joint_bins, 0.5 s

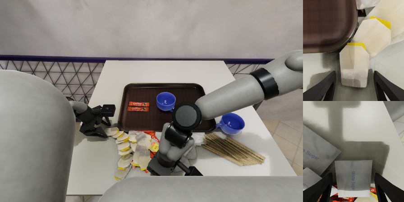R joints 60 169 92 -138 -20 -36 -45, 256 20 19, 5 7 -100, -81 59 0, 58. L joints -32 80 -53 -110 12 0 -54, 403 240 22, -2 -49 -87, -100 3 1, 54. Torso joints 540. Base. Camera 65 60 536, 70 0 -72, 0 -100 0

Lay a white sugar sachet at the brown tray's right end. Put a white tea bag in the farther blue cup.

128 128 129 129 128 127 128 168 128 127 127 127 128 131 129 155 121 128 128 128
